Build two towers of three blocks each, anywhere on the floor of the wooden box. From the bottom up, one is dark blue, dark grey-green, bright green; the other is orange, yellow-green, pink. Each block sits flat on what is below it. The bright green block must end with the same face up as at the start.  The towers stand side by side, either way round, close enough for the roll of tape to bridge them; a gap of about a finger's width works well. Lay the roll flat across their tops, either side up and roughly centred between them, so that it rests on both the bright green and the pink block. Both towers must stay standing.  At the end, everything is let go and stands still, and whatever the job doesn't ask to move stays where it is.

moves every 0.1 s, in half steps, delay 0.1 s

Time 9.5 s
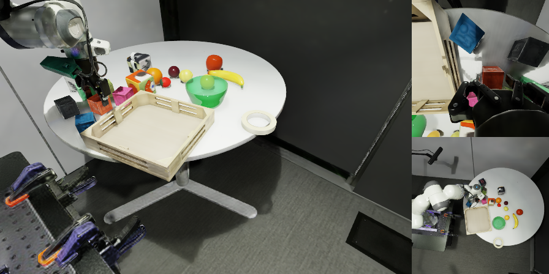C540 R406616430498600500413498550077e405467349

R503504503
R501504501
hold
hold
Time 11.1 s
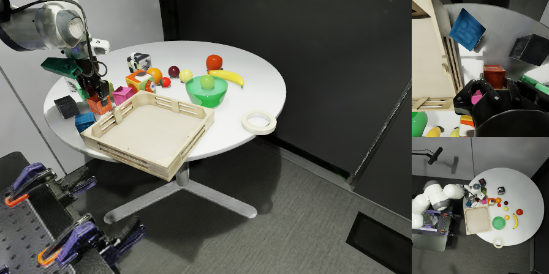C540 R406617430500600500413500549048e404468349

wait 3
R500472494
R500442492
R512398487
R524356484
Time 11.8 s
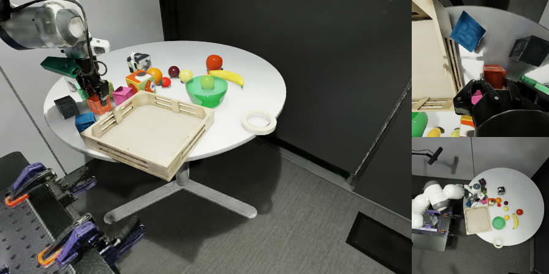C540 R406615430500600499413500550048e405466348

R554344469
R581350450
R590394434
R587436429
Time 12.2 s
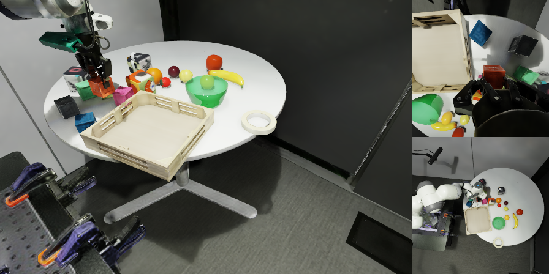C540 R416597429501600499413501550048e406458339

R578470430
R548486447
R547494454
R551496458
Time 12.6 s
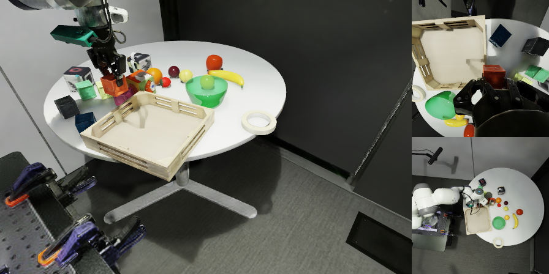C540 R429593421501600497413502550048e408453332

R565498455507498501490
R554494463507498501490
R559500462507500501490
R559506462507500501490
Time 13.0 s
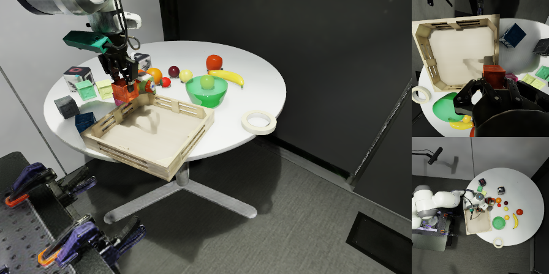C540 R439595415501600497413502550048e411453331

R566514460507498501490
R552512469507498501490
R549526472507498501490
R545538476507498501490
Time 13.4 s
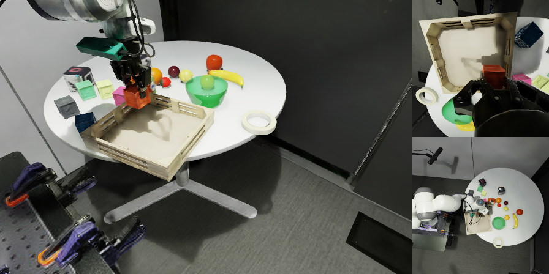C540 R449597409501600497414502550048e415454330

R543544478507498501490
R542544479506498503490
R528528488507498501490
R520524497506498500490
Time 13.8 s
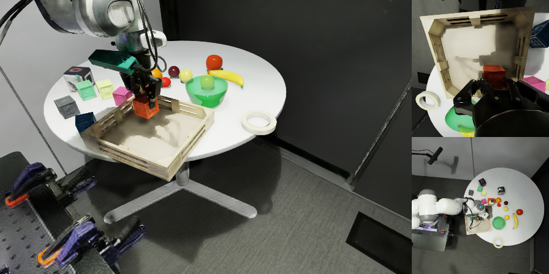C540 R455604405500600497414502550048e419457331

R513520504506498500490
R510518507506498500490
R512518508507498498490
R516516510507498498490
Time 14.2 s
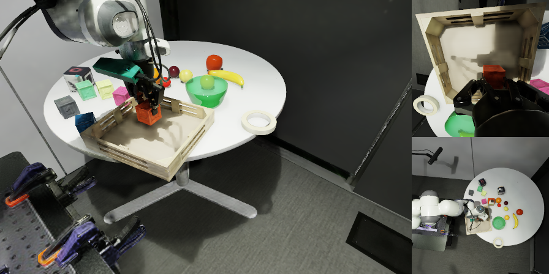C540 R456608404499600497414501551048e421459333

R516516510506498497490
R516514510504496498490
R516514510504496498490
R516510510506496497490
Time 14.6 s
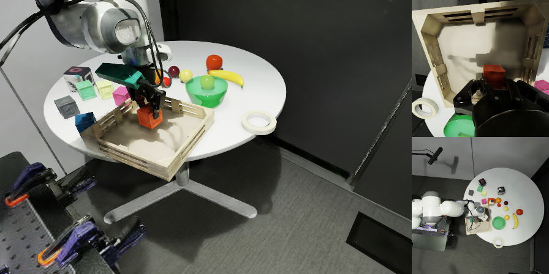C540 R457611403499600498414500551048e422461334

R514506511506496497490
R513500510506496497490
R510496510506496497490
R510494510506496497490
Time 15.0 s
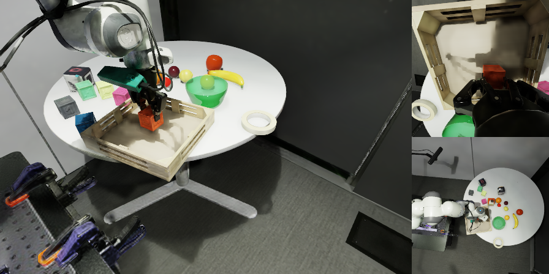C540 R458613403499600498414500551048e423462335

R510494510506496497490
R509494505
R504496504
R500496503
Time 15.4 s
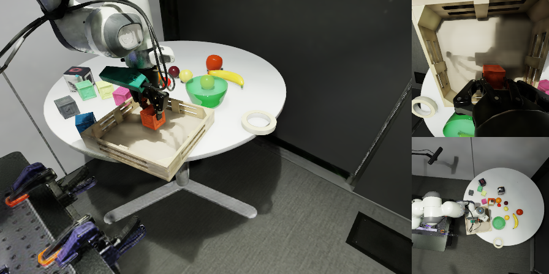C540 R459613404500600500413500550048e423462335

R496496502
R494498500
R497498500
hold
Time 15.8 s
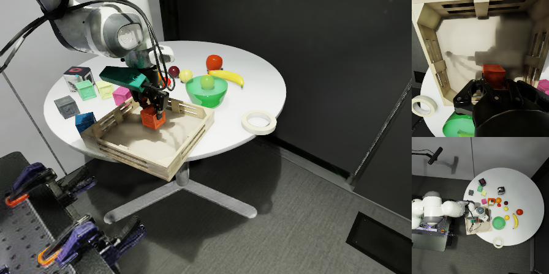C540 R459613405500600500413500549048e423462335

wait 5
R499502499
R500506500
R500510500
R500514500
R500518500
R500522500
R499520501
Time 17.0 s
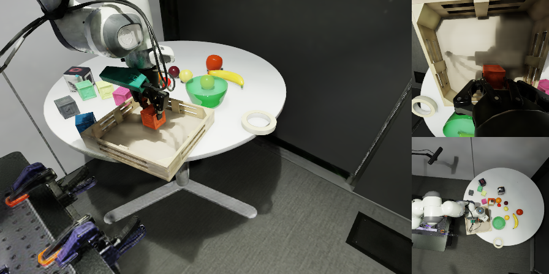C540 R459613405500600500413500550048e423462335

R499518501
R499516501
R499514501
R500512503
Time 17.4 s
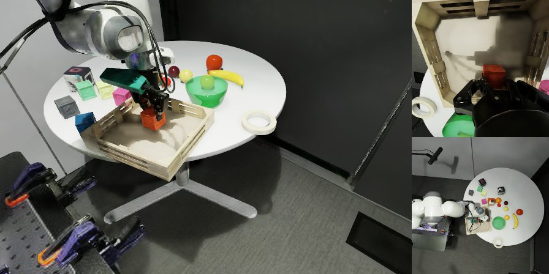C540 R459614404500600500413500550048e423462336

R500512503
R500510503
R503506503
R503502503
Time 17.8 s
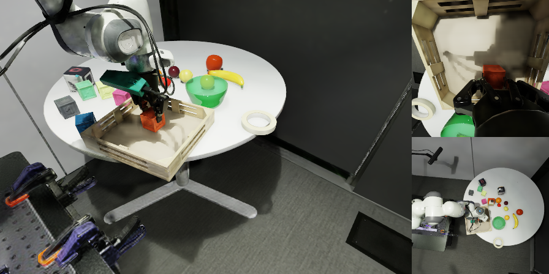C540 R459615404500600500413500550048e423463336

R503500503
hold
hold
hold
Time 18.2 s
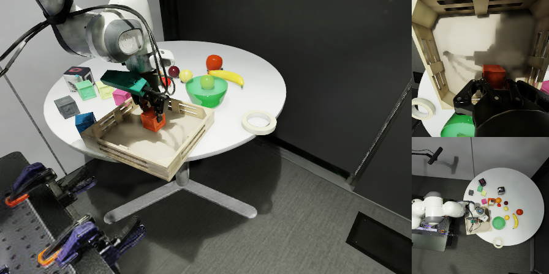C540 R459615405500600500413500550048e423463336

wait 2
R500500500500500500529
R500500500500500500529
R500500500500500500529
R500500500500500500523
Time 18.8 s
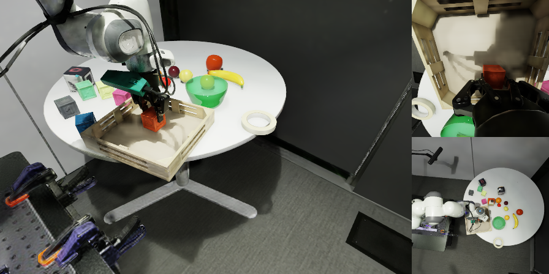C540 R459615405500600501413500550061e423463336

R500500500500500500509
R499498499
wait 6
R496468496
R493438493
R471414489499484499500
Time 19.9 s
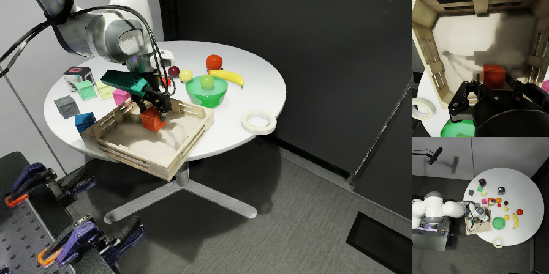C540 R459615405500600501413500550077e423463336

R449398484497468500500
R422410478499456501500
R406428468499450501500
R423454465497460500500
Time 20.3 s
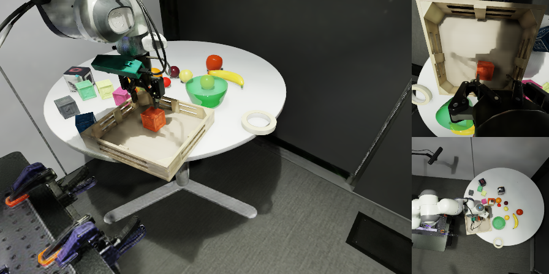C540 R453604408500600501407500537077e418457332

R423474462497460500500
R421484464499458499500
R434490468499464499500
R426492471500462497500
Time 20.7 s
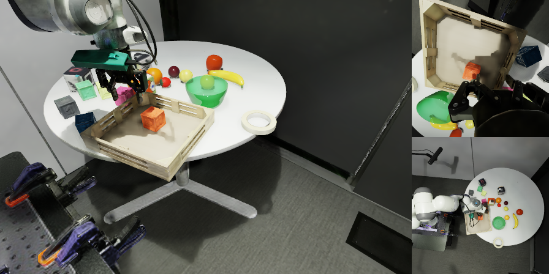C540 R440601405499600500401499517077e414453328

R422492472500458497500
R430492475501462499500
R424492475503460497500
R422492475503456497500
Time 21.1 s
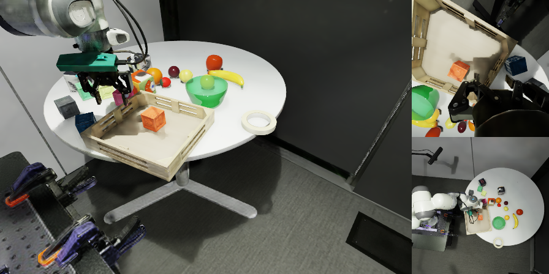C540 R429602404499600499400499499077e411451328

R433492475503462497500
R433492475503464497500
R440492476501466496500
R444492477501468496500
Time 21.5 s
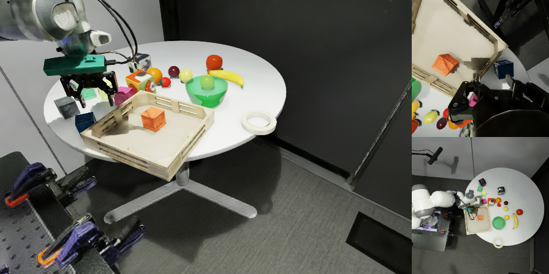C540 R418603403499600499402498480077e409451328

R454492478503472497500
R463496481503478497500
R474498481503482497500
R481500482503486497500
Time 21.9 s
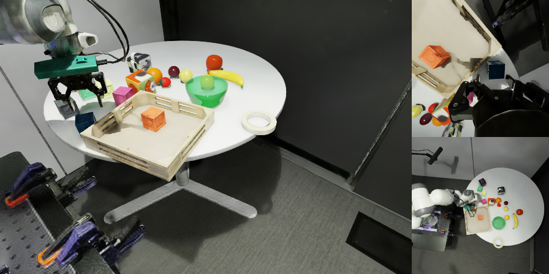C540 R411604402499600499405499468077e407450328

R483502483503488497500
R484504485501490499500
R483506486501490499500
R484508488501492499500
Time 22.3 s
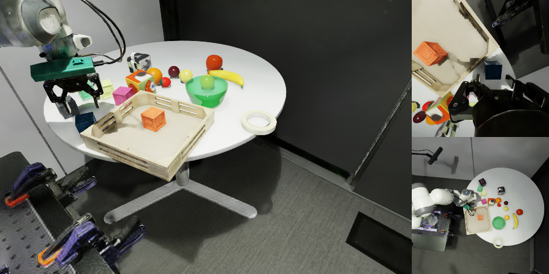C540 R408605401499600499407499464077e406450328

R486508489501492499500
R491506489
R496506490
R500504492
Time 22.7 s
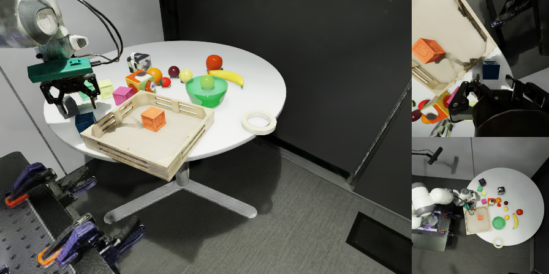C540 R406605400500600499408499461077e405450329

R500504492
R500504492
R498504493
R500502494
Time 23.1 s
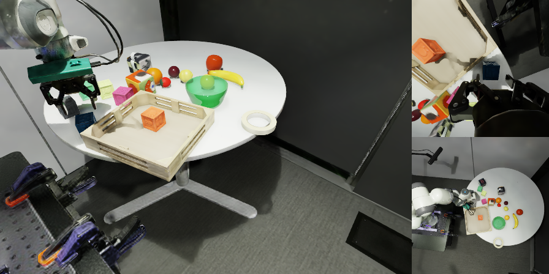C540 R406606400500600500408500460077e405450329

hold
hold
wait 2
R502514504
R503526506
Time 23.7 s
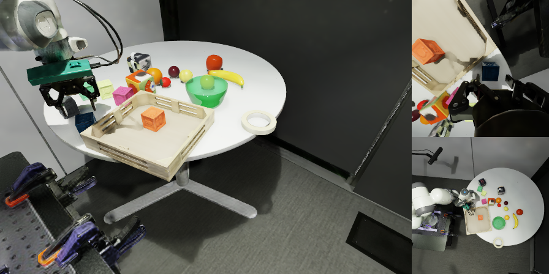C540 R406606399500600500408500460077e405451329

R502528507
R499534507
R497534509
R499532510
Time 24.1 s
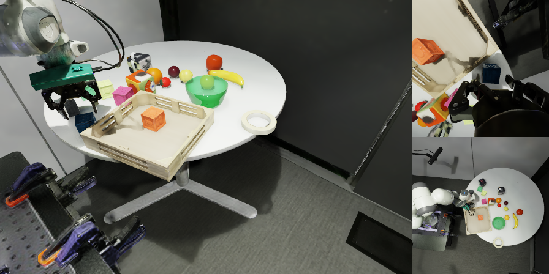C540 R407609399500600500409500459077e406452331

R499528513
R499526513
R499524513
R500524511
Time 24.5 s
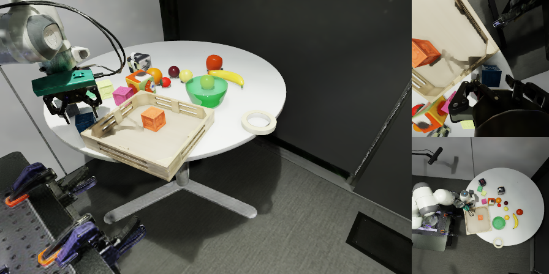C540 R406613398500600500409500459077e407454333

R500522511
R500518514
R500512514
R502508516
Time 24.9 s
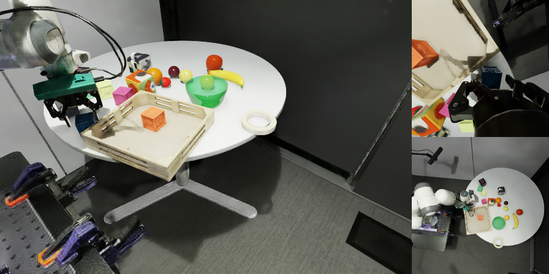C540 R406615397500600500409500459077e407455335

R502506516
R502506516
R502506513
R500506508
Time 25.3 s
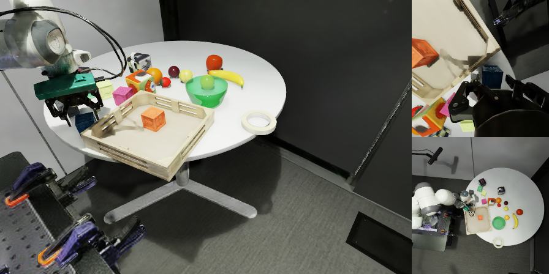C540 R406615399500600501409500460077e407455335

R500506503
hold
hold
R501496496
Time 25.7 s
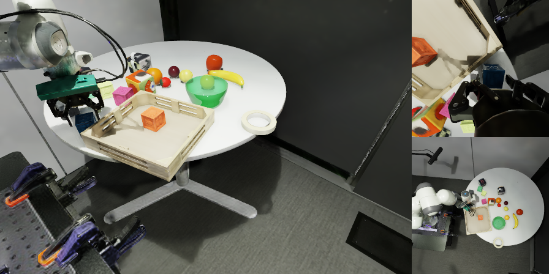C540 R406616400500600500408500460077e408457337

R500496497
R501496499
R501496499
R501496499
R501496499
R501496499
R501496499500498500460
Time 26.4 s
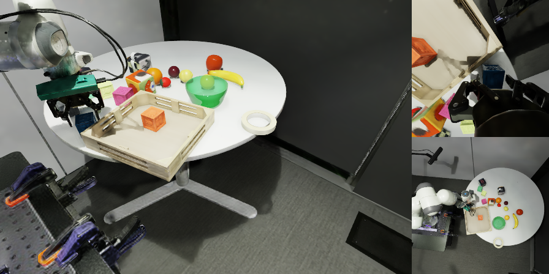C540 R406616400500600500408500460077e408457337

R501496499500498500460
R501496499500498500460
R501496499500498500460
R500496497500498500460
